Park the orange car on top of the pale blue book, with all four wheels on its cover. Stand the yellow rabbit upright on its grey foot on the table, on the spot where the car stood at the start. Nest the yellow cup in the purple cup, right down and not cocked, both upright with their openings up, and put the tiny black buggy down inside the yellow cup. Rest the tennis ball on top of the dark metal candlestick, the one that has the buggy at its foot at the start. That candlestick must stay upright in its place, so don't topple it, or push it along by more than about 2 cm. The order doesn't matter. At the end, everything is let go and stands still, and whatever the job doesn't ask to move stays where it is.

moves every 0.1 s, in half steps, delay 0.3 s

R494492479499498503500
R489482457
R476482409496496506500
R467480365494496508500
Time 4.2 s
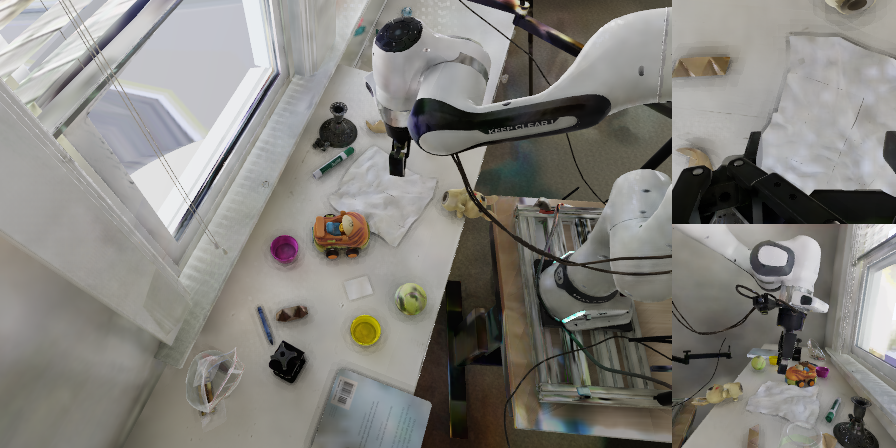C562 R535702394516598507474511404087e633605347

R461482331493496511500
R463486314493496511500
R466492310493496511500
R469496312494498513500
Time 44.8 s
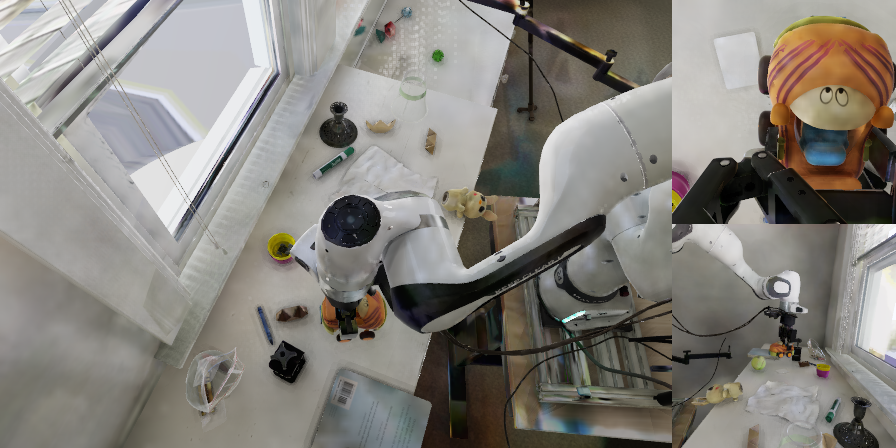C562 R502706309499600498512498401065e616608338

R500516334507506495490
R496524346509506497490
R487542398509506497490
R480556445509506497490
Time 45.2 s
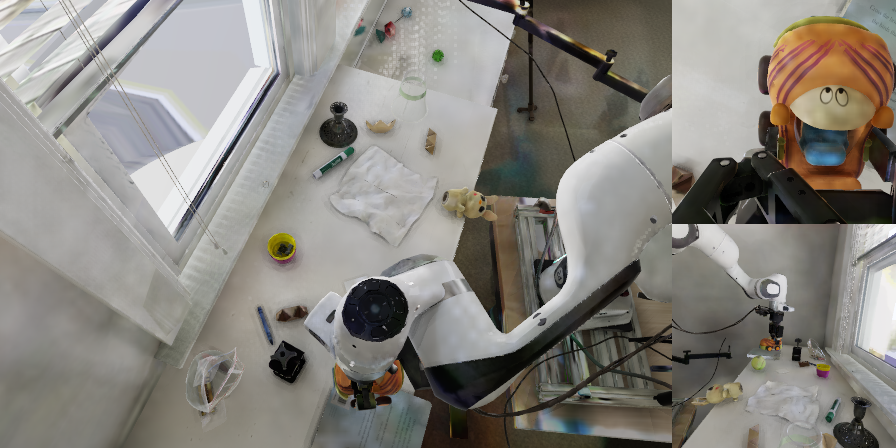C562 R508706281499600496512497401065e614609333

R476558485509506497490
R472552504508506499490
R472534504507504502490
R474520505508504504490
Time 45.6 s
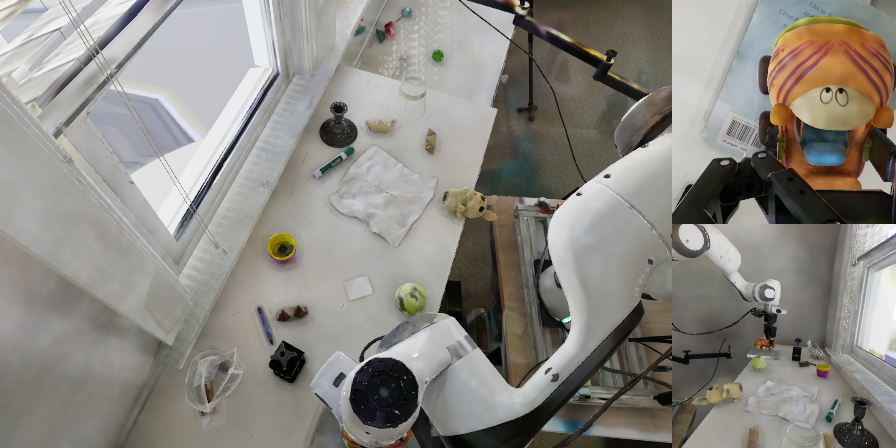C562 R511712264501600497511497401065e608612329

R476510504508504504490
R479506506508504504490
R479506506506504504522
R479506506505504502522
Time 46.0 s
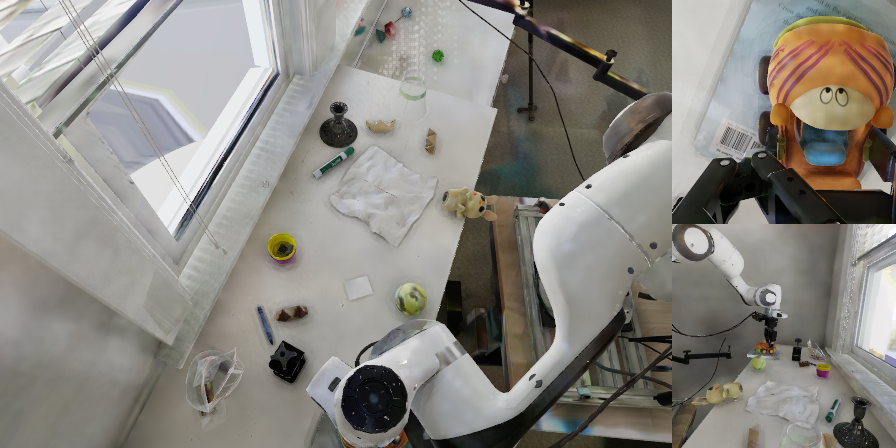C562 R510715264502600498511497401065e605613328

R482508502505504502522
R485508501504502501515
R493510498504502499507
R499508498
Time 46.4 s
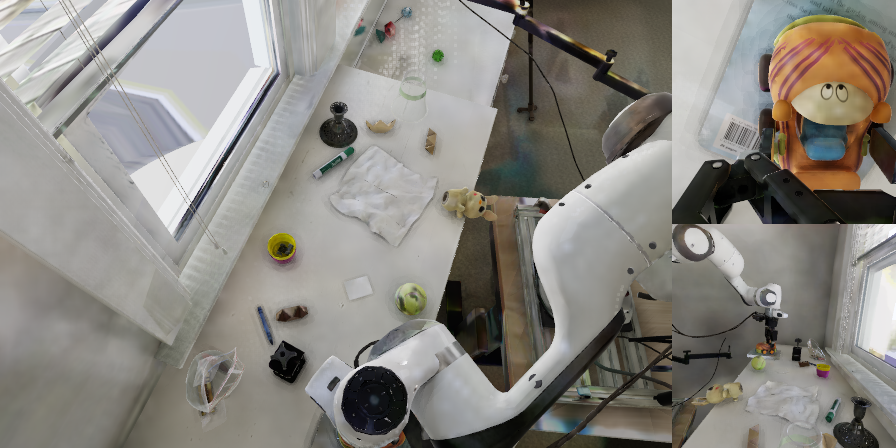C562 R508715265500600499510499400081e605613328

R504502499
R505498502
R506496504
R506496504
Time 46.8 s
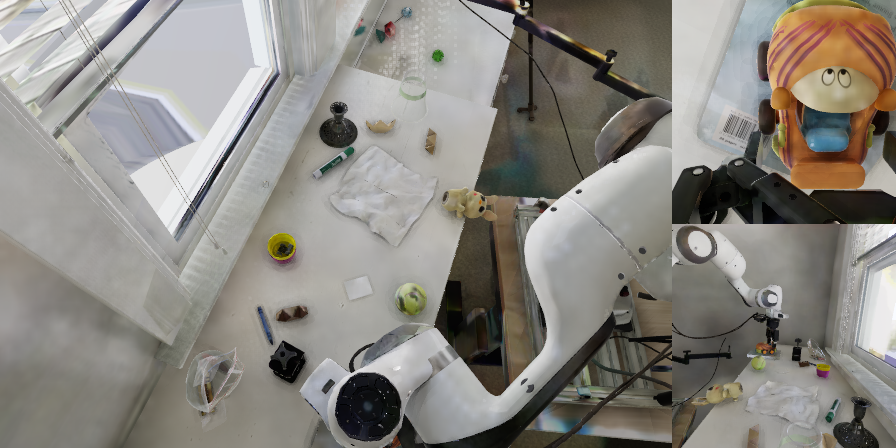C562 R506716264500600500509500400087e603614327

R505496502
R505498502
R503498503
R503498501
